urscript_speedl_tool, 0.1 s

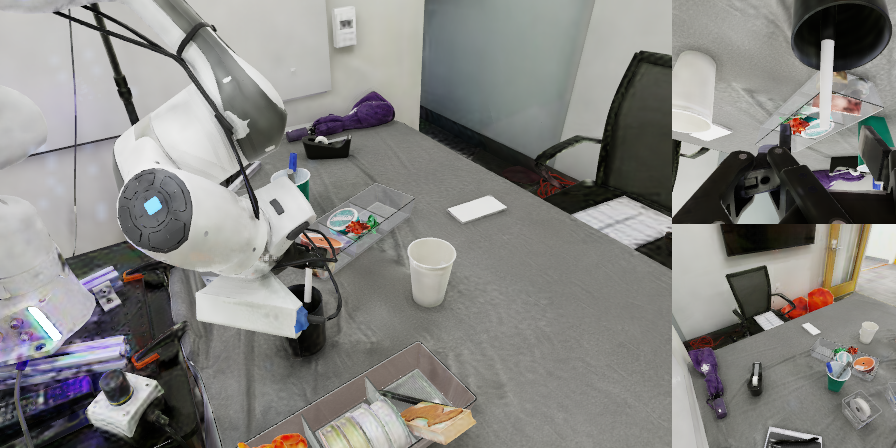R -82 428 524, 24 72 65, -95 2 32, 55. Camera 617, -4 57 82, 100 6 0

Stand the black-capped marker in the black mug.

speedl(in_tool([-0.051, -0.001, -0.060, 0.00, 0.00, 0.00]), a=5)
rq_move(0)
